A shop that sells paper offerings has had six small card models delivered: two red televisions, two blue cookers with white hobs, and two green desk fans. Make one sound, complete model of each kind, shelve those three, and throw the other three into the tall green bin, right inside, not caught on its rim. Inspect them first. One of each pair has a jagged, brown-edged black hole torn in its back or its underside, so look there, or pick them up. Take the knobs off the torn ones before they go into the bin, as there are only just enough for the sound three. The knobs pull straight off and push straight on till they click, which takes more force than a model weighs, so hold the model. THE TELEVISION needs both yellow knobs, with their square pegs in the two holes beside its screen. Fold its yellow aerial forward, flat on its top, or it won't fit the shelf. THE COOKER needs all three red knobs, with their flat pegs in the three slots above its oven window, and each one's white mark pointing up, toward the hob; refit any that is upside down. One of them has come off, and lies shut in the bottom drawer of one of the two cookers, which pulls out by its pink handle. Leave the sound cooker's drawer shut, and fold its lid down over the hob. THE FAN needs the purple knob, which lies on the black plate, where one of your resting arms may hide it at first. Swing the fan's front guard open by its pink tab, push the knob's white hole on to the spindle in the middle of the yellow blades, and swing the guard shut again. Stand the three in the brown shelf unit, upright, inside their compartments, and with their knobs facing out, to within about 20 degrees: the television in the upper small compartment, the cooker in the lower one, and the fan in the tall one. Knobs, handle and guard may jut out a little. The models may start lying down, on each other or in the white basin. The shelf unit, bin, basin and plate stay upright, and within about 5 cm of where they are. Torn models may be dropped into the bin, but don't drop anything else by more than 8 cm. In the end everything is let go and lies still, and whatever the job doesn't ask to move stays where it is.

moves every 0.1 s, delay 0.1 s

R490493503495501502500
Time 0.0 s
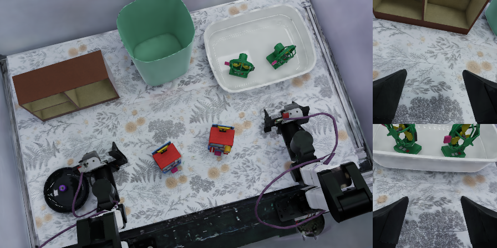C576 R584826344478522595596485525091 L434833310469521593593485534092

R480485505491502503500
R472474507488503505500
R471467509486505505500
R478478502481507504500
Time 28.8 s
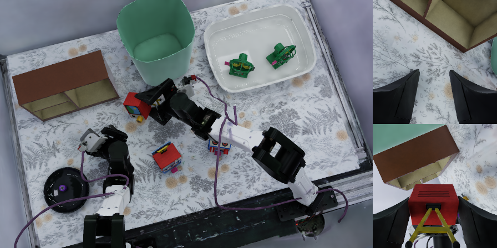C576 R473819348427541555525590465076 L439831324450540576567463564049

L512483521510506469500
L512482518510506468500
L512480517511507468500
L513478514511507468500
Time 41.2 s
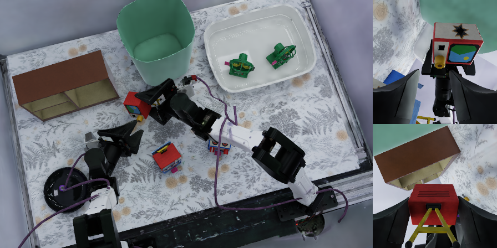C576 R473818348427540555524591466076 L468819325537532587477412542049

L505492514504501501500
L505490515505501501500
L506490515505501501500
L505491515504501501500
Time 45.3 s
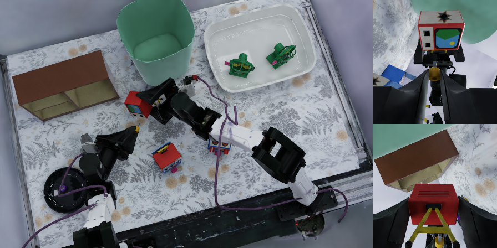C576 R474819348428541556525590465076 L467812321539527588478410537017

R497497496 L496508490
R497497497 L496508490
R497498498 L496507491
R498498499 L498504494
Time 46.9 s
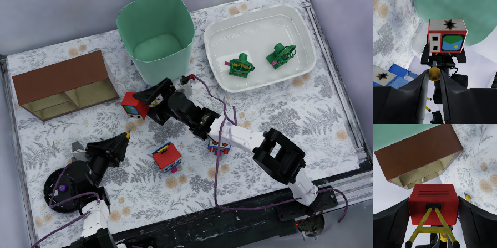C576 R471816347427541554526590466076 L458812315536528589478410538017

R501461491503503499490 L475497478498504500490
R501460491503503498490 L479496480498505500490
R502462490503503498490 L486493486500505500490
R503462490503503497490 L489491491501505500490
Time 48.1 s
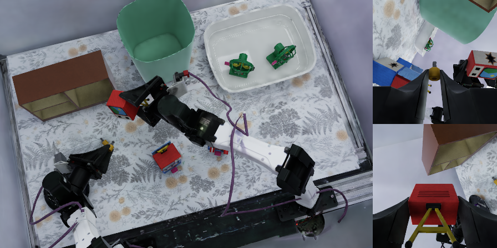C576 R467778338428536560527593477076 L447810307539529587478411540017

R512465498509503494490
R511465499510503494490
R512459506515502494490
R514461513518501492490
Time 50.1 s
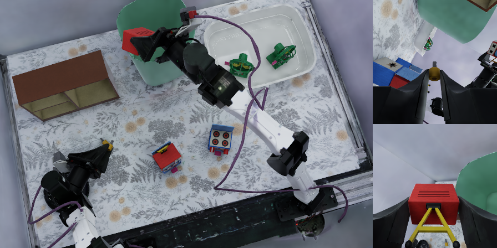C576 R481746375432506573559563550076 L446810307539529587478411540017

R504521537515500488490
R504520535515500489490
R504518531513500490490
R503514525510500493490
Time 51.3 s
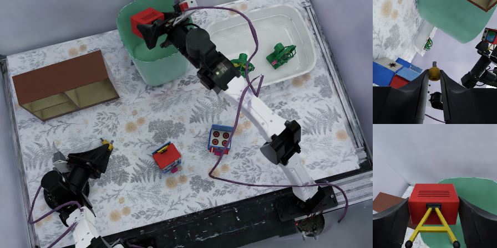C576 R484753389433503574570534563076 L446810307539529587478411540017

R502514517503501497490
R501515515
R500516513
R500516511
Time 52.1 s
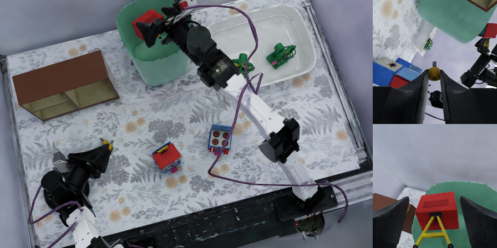C576 R484754393433501574571530563091 L446810307539529587478411540017

R499508503
R499503500
R499501498
R499501498
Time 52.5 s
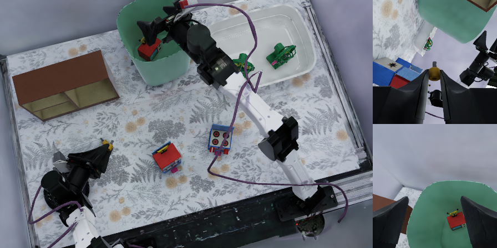C576 R485756394434502575572530563091 L446810307539529587478411540017

R499502498
R499503498
R499503498
R499503499
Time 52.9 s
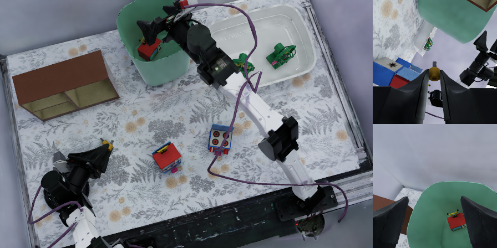C576 R484756394434502575572530563091 L446810307539529587478411540017

R499502498
hold
hold
R500499498
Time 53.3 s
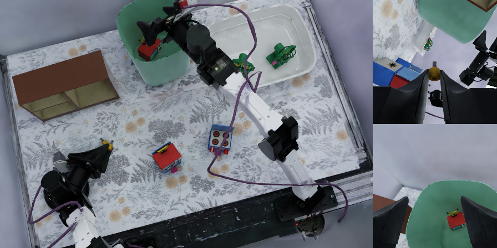C576 R484757394434502575572530563091 L446810307539529587478411540017

R500497498
R500497498
R500495498
R501496499
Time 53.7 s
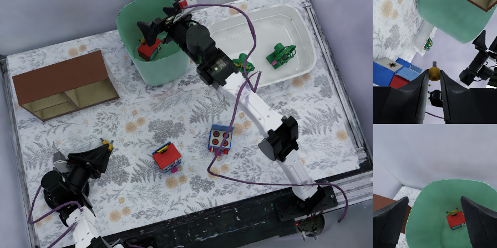C576 R484757394434503575572530563091 L446810307539529587478411540017

R501496499
R501496500
R501496499
R501496499
R501495499
R501496499
R501496500
R501496499
R501496499
R501496499
R501496499
R501496499
R501496499
R501496499
R500500485497500496500
R499503470493499491500
R499505463491499489500
R498509454489499487500
R499518453488500485500
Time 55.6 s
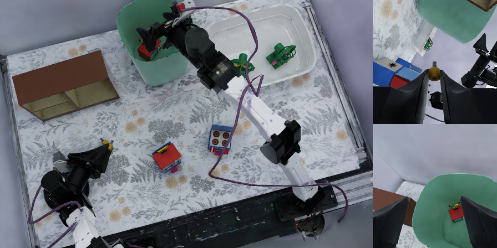C576 R484755387433509573572529563091 L446810307539529587478411540017

R502528462487501484500
R505536463486502483500
R506539463486502482500
R507535470488502485500
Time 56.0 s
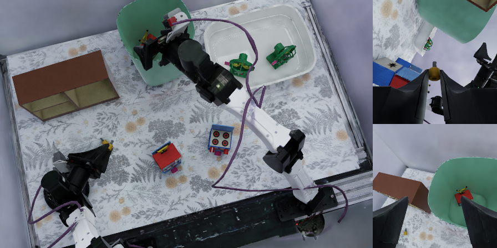C576 R482757372433524570574526562091 L446810307539529587478411540017

R507530465488502485500
R509528462488502486500
R509526471490503488500
R509524467490502488500
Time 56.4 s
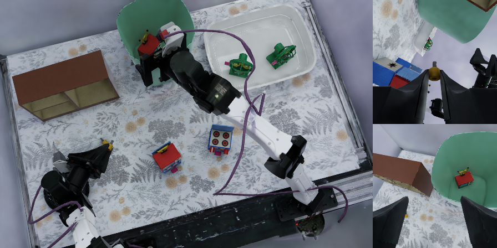C576 R482761363435536567576523561091 L446810307539529587478411540017

R510525464490503488500
R510527467490503488500
R509530462489503488500
R510531460489503487500
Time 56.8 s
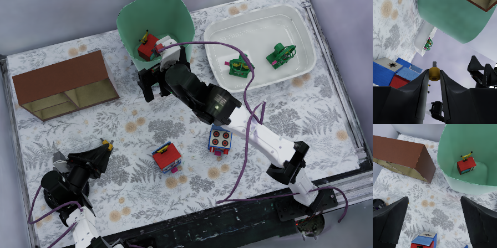C576 R483764352438546564577519561091 L446810307539529587478411540017

R512533459488504486500
R514533456489504486500
R515534456489504486500
R517533456489504486500
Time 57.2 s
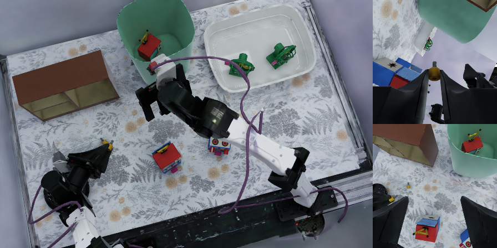C576 R483769339442557558578517561091 L446810307539529587478411540017

R517532457490504487500
R517533458490505486500
R517536458491505486500
R517536459491505486500
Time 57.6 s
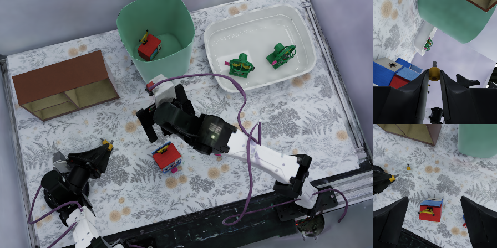C576 R486775323448568552578514561091 L446810307539529587478411540017

R518538460492505486500
R518535463492505486500
R518536465493506486500
R518538466493506486500
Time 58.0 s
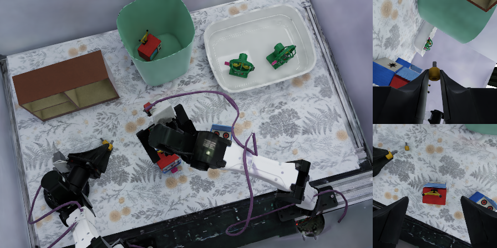C576 R487782310454576546579511561091 L446810307539529587478411540017

R517536474495506488500
R516541477495506487500
R514540482495506488500
R513535487496506490500
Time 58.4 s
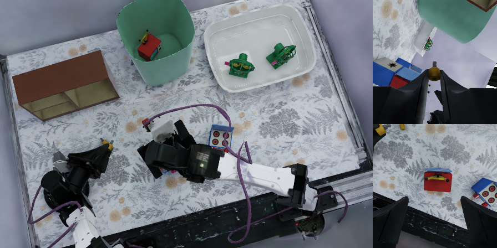C576 R489790302460581542579507560091 L446810307539529587478411540017

R510536494497505490500
R507536500497505491500
R504535504498505492500
R502535505498505492500
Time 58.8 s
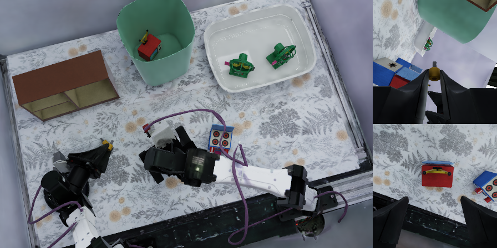C576 R491796299465585540581505559091 L446810307539529587478411540017

R500534503498504492500
R499534505498504493500
R498536506498504493500
R497538507498504493500
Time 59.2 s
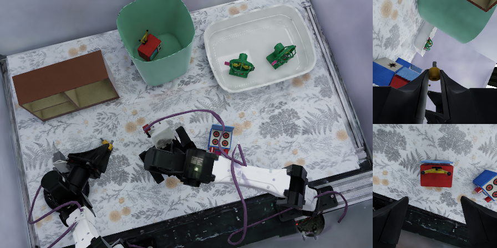C576 R491798299466585540581505559091 L446810307539529587478411540017

R497539508498504493500
R498540509498504493500
R499539509498504493500
R500535508498503493500
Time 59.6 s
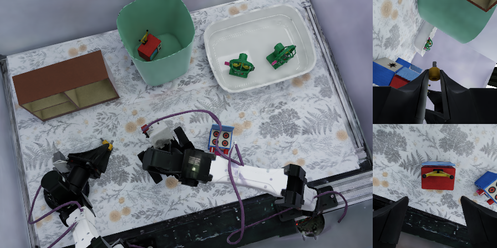C576 R490800300466585540581504559091 L446810307539529587478411540017

R501532507498503493500
R501531507498503493500
R502531506498503493500
R502531506498503493500
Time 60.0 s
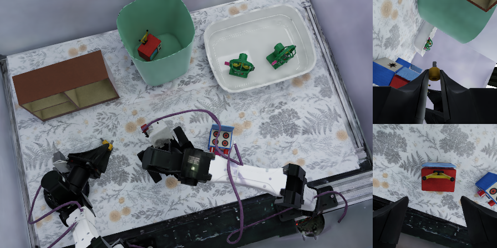C576 R490801300466585540581505559091 L446810307539529587478411540017

R503529506498503493500
R503520504499503495500
R501507501
R500497499
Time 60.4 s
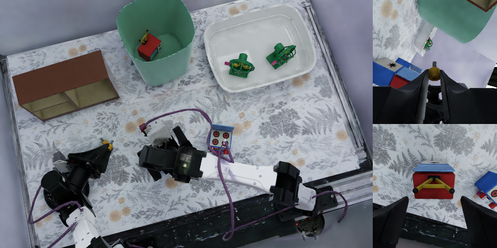C576 R490810302473588539582500557091 L446810307539529587478411540017

R500494499
R500494500
R500494499
R500494500
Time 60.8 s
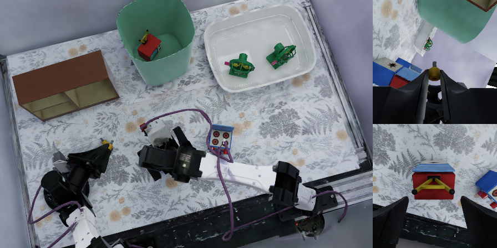C576 R490810302473588539583500556091 L446810307539529587478411540017

R500494500
R500494500
R500495500
R500495500
R500495500
R500495500
R500495500
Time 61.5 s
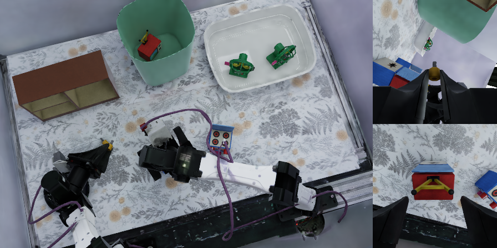C576 R491810302474588540583500555091 L446810307539529587478411540017

R500495500
R500495500
R500496500
R500496500
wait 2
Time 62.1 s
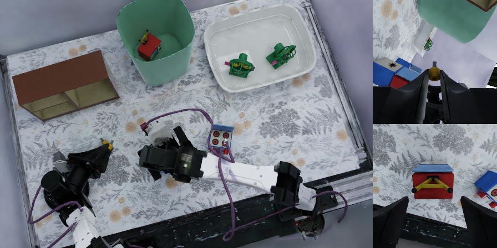C576 R491809302473588540583501555091 L446810307539529587478411540017

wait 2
R497507504
R494515507
R494515507
R492521509
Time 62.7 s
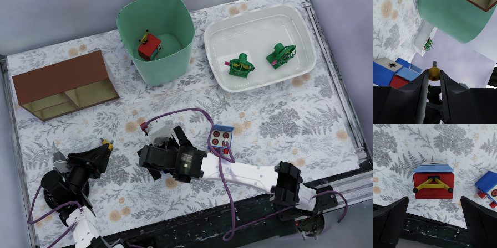C576 R490808302472587540583501555091 L446810307539529587478411540017

R493526511500500499500
R493530512
R496532512
R497533511499500496500
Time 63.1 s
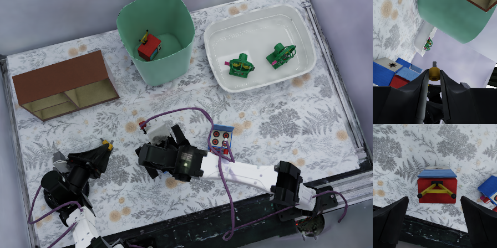C576 R488808304469585541583504555091 L446810307539529587478411540017

R497534510499499496500
R498536509499499495500
R498537508498499494500
R498536508498500494500
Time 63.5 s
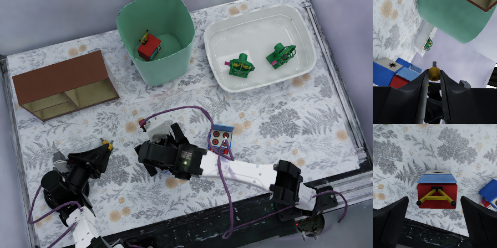C576 R487809305467585542583505555091 L446810307539529587478411540017

R498537508498500494500
R499535507498500495500
R499532506498499495500
R501531505498499495500
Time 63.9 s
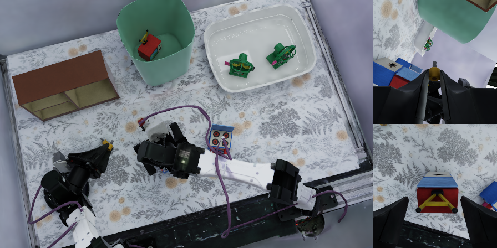C576 R486811306467585542583505555091 L446810307539529587478411540017

R502530504498499494500
R502530504498499494500
R503530504498499494500
R503528503498499494460
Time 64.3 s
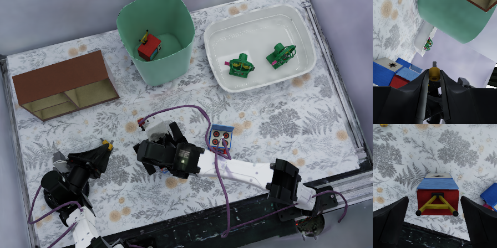C576 R486813307468585542583504555091 L446810307539529587478411540017

R502520501498500496460
R499508499498499499460
R499505499499500499460
R499505499499500500460
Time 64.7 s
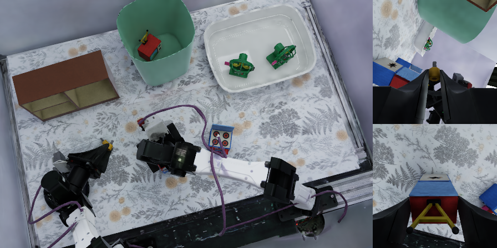C576 R487818308471586542583502555076 L446810307539529587478411540017

R499505499499500499460
R499505499
R499505499
R499504499
R499504499
R499504499
R499504499
R499504499
R499505499
R502493495
R504482491
R507471488
R510461484
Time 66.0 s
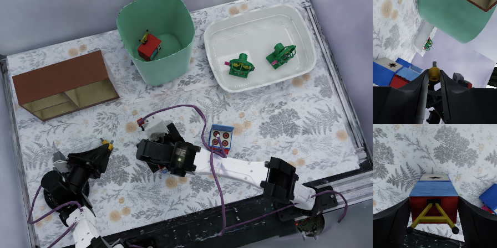C576 R487817308472587541583501555076 L446810307539529587478411540017

R519451487497504503490
R527445492496509505490
R531445494495511507490
R532437505495515510490
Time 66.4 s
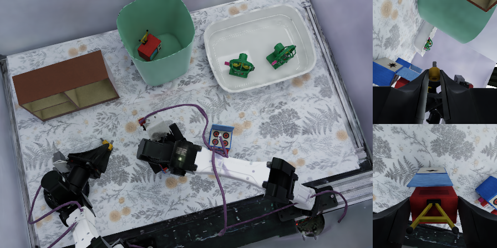C576 R490814306476589538584500554076 L446810307539529587478411540017

R532433519495518513490
R528440522496518513490
R525450528496519512490
R521458529496518512490
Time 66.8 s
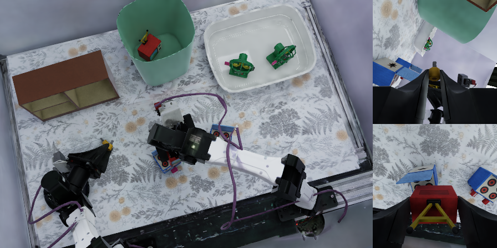C576 R498806312476590537591508540076 L446810307539529587478411540017

R516462525497516512490
R514468529497516512490 L513495504502499504490
R511473530498516511490 L527490509503498508490
R508476532498517512490 L538485513504497511490
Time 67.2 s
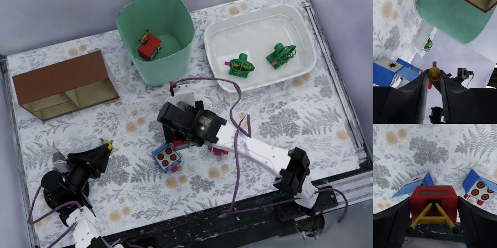C576 R504804324478591536596515523076 L448810308538530587480411540017

R503476523500513510490 L530486509504497509490
R500487523499513510490 L524488509504493509490
R496497525499513509490 L523493508503491508490
R494504531498515510490 L534493508504491510490
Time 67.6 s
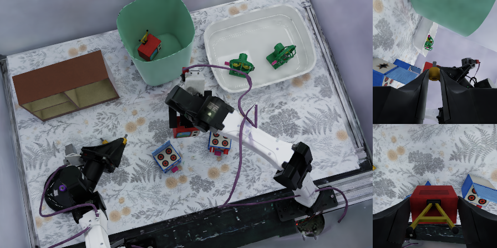C576 R507803331477590537597520512076 L459805311536529589488407535017

R496501526499513508490 L526492506504493508490
R496494515500509507490 L521491504505490509490
R495485503502505506490 L519493502505488509490
R493479498503503506490 L530492500506489511490
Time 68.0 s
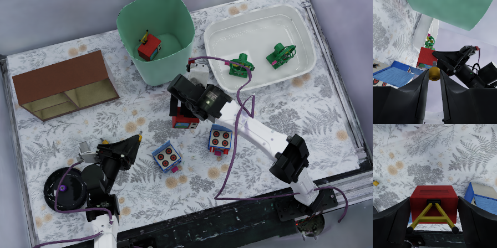C576 R508809339479591536598522501076 L470802312532528590496405531017

R494479497503502506490 L523494498505492508490
R495479497503502505490 L518498497505489509490
R496480498503501505490 L516503495504487510490
R497480499503501504490 L528502491506487512490
